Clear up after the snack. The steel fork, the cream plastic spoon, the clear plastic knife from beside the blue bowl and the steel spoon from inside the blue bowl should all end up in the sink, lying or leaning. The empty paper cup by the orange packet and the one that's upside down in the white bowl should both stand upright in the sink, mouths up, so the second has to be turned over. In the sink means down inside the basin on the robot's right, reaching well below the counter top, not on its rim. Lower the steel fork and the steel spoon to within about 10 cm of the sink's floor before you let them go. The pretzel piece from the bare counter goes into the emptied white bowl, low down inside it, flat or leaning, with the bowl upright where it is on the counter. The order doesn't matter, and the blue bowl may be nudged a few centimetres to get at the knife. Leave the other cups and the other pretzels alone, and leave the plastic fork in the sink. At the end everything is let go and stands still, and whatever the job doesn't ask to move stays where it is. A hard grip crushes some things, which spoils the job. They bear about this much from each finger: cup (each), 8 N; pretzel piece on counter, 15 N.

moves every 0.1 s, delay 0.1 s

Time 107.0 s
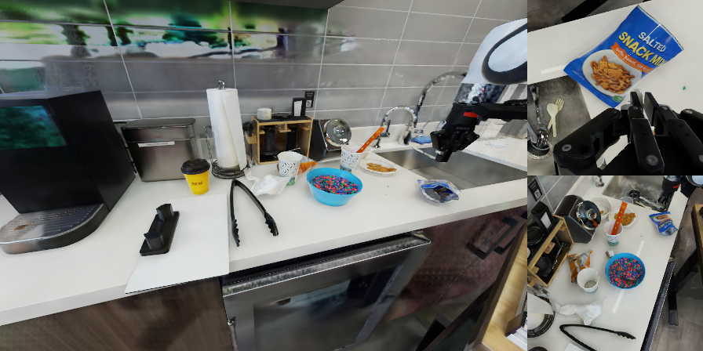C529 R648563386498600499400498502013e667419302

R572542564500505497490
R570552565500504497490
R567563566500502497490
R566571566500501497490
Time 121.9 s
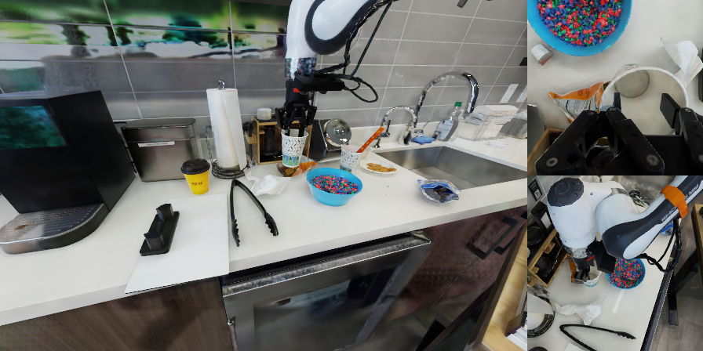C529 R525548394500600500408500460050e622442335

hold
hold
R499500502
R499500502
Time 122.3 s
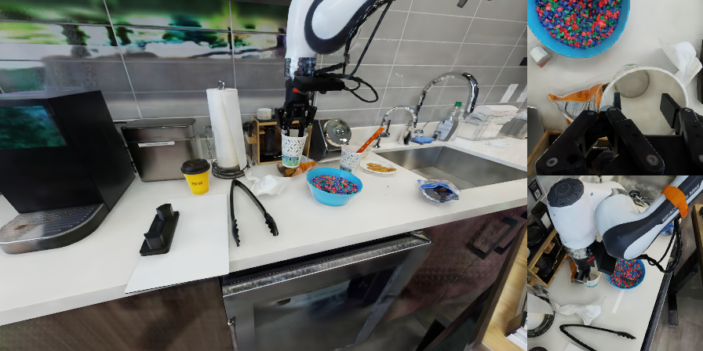C529 R525549394500600500408500461050e622442335

R499500502
R498501501
R498501501
R498501501
R498501501
R499501501
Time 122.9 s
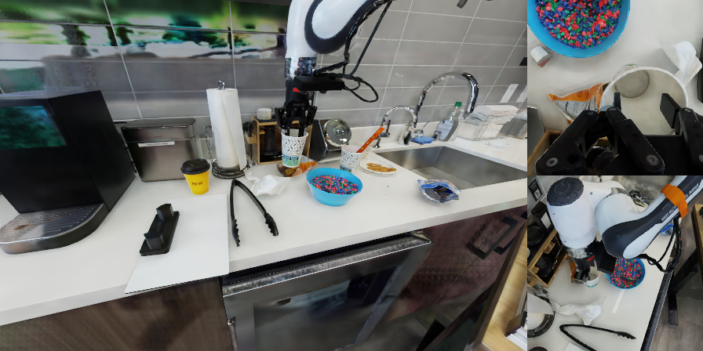C529 R525548394500600500408500461050e622442335

hold
hold
hold
hold
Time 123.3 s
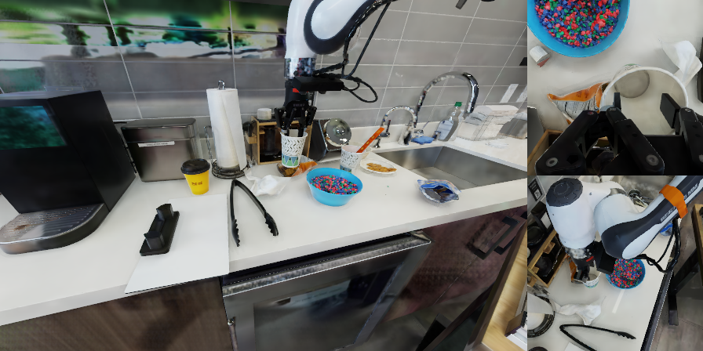C529 R525549394500600500408500461050e622442335

hold
R508499497
R516499495
R538499487
R560498479
R581494471
R596491465
R605490466502499502500
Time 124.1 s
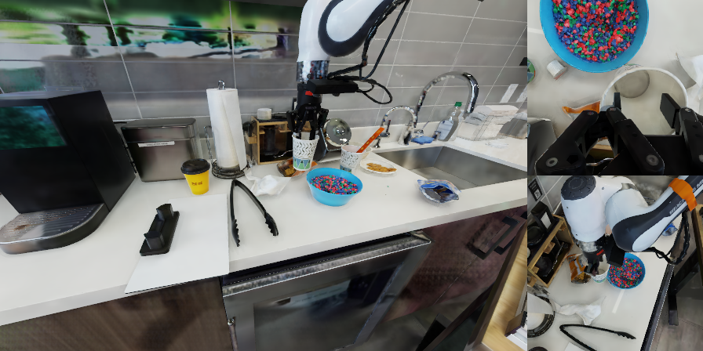C529 R537550391502600498408501462050e628437332

R609490468502499502500
R610492478503499503500
R609493487503499503500
R608494500503499503500
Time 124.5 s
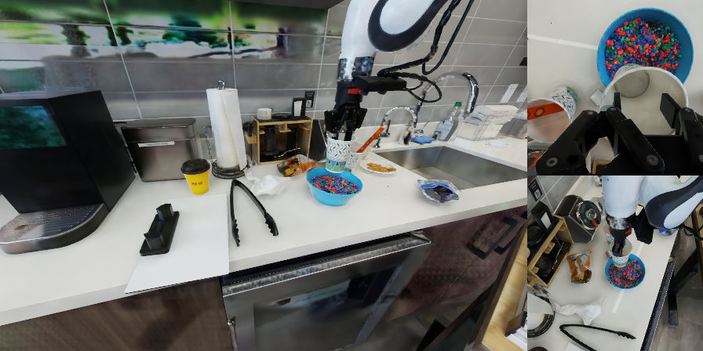C529 R564549385503600497408501462050e643426321

R605495509503499503500
R602496516503499503500
R599497519503499504500
R596498521503499504500
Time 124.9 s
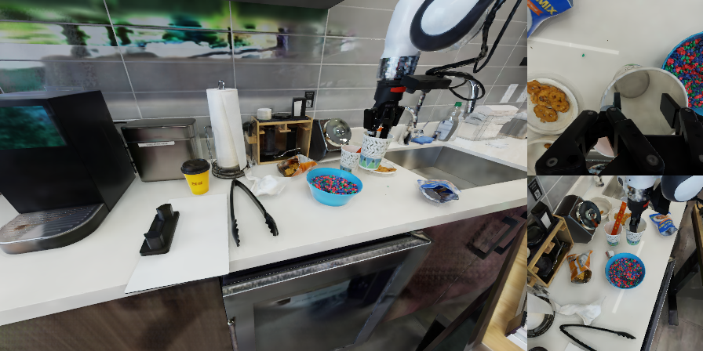C529 R594548390503600497407502462050e655421312

R594500523503499503500
R591502525504500503500
R589504528504501502500
R588507532504501502500
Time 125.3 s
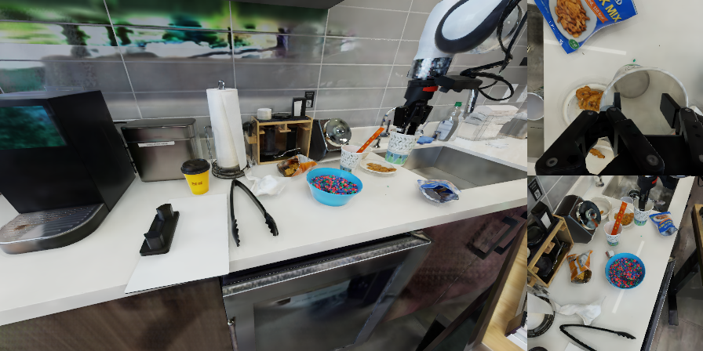C529 R622548399501600496407500464050e662420309

R587509535504502501500
R586512539503502500500
R585515543503503500500
R583518547502503499500
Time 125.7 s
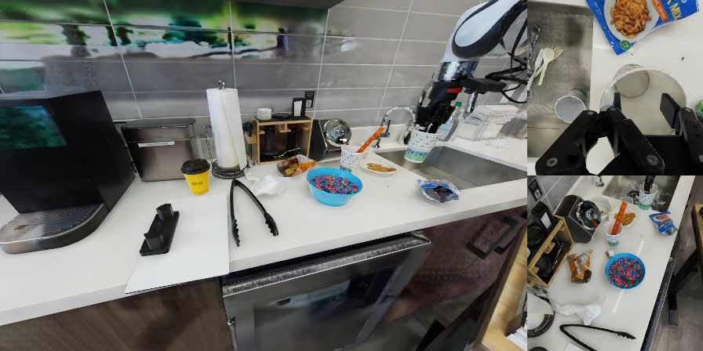C529 R648550409499600498405499469050e665420312

R582520550502504499500
R571530546502503500500
R560540541502503500500
R541559530
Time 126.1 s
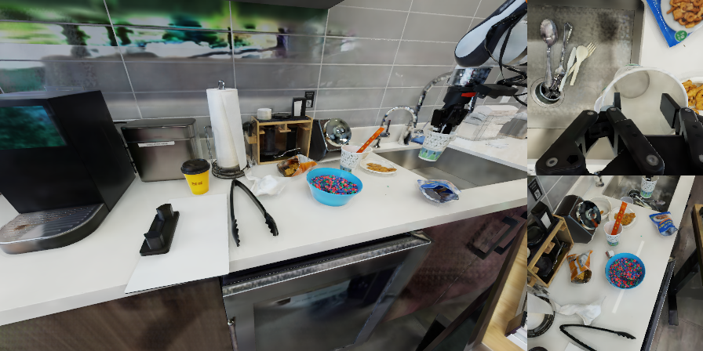C529 R671555420499600498404499474050e665423324

R525573521
R514584513
R508589509
R507591508502498498500
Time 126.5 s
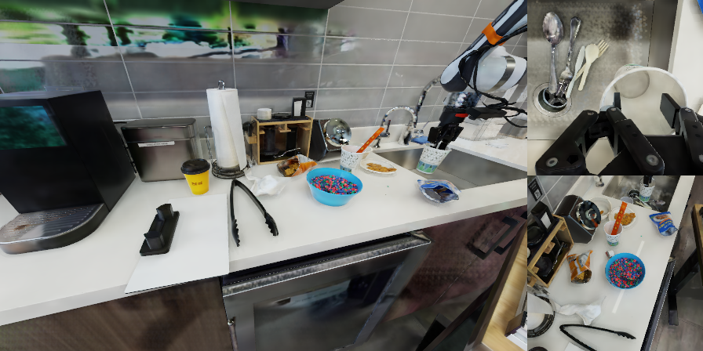C529 R679577425498600498403498476050e663433343

R508590508502498498500
R509577508502499499500
R509565509503499499500
R508548509503499499500
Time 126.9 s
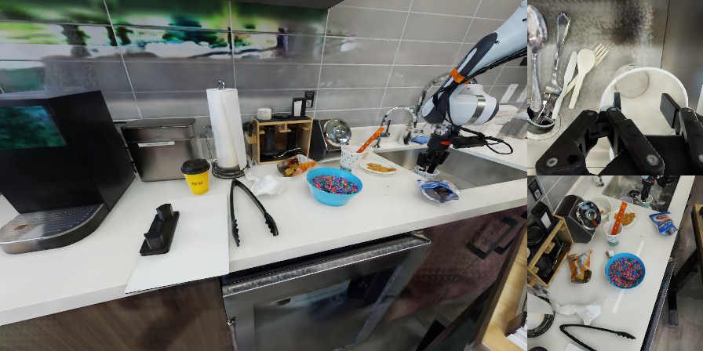C529 R679600425499600497403498475050e661444357

R507536509504499499500
R506523509504499499500
R506515508504499499500
R506507506503499499500
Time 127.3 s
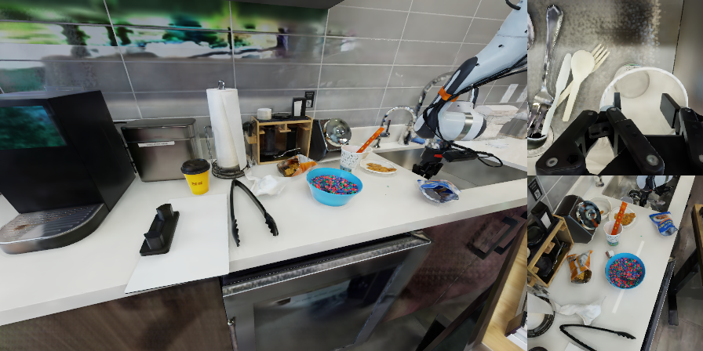C529 R679611425499600497403498476050e663453365

R506502505503498499500
R507500503503498499500
R507500502503499499500
R507500501503499499485
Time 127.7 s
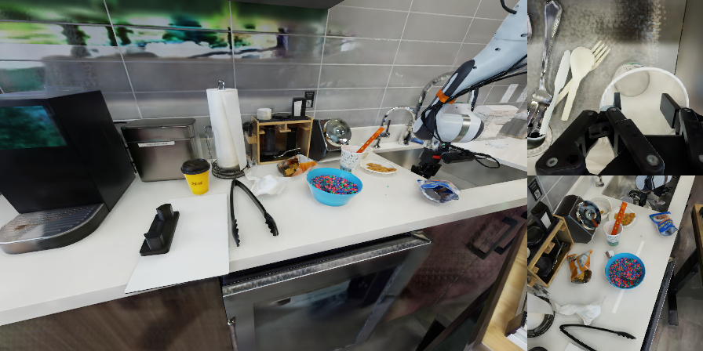C529 R679612426499600497403498475050e663454366

R507500501503499499485
R506500501502499499487
R503499499
R501499499
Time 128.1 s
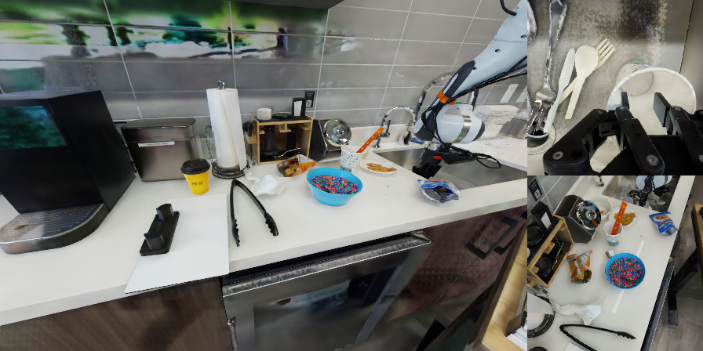C529 R681613427500600499403500475035e663454366

R499498498
R499498498
R499498498
R499498498
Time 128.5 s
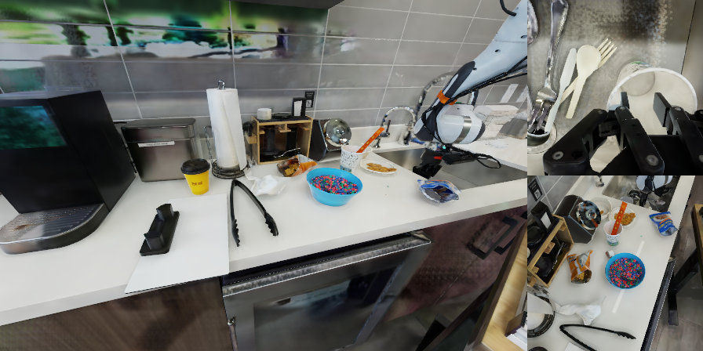C529 R681613427500600500403500474035e664454366

R499498499
R499498499
R499498500
R499497500
R499497500
R499498500
R499498499
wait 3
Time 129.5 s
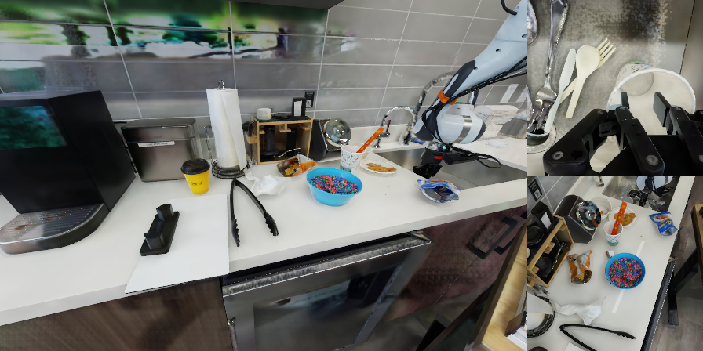C529 R680613427500600500403500474035e663454366

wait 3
R501494500
R501487500
R501470500
R501455499
R500440496499500500540
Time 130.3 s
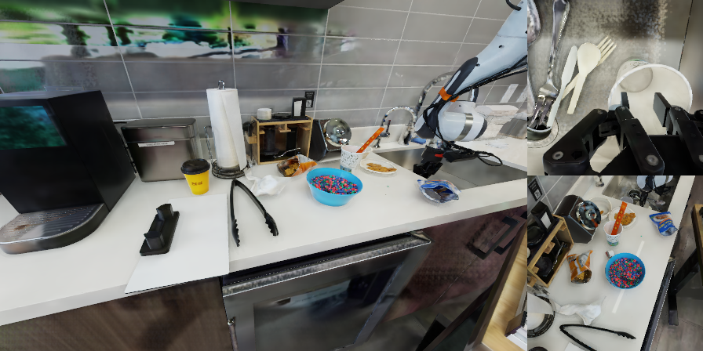C529 R681609428500600501403500474035e663451363

R499430494499500500540
R498418489498500500540
R497411486498501500540
R496407483498501500533
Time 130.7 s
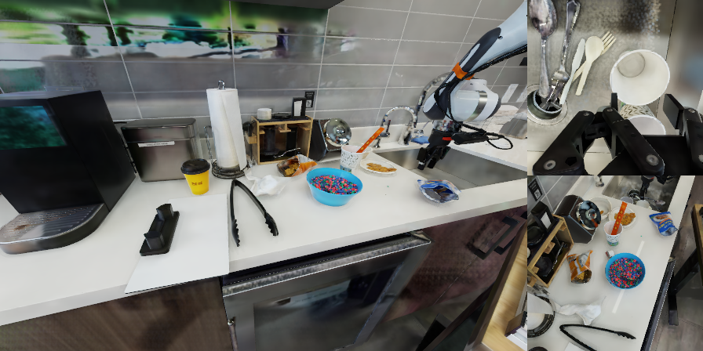C529 R680590429500600501404500473061e662440352

R496406482498501500523
R496417482498501500514
R498428484499501499505
R500449486
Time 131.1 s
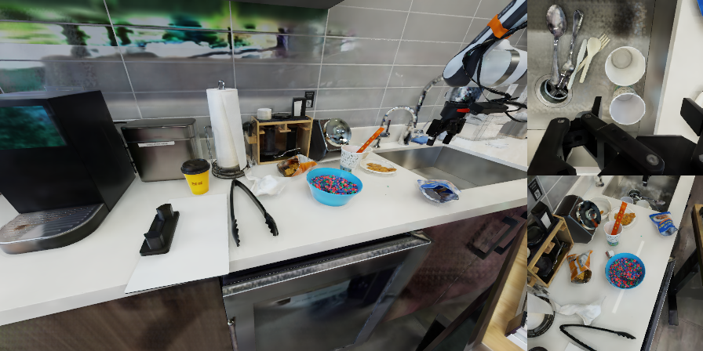C529 R678564426498600501404499473089e664427334

R502465489
R504482492498502498500
R506492496498502497500
R507498498498501497500
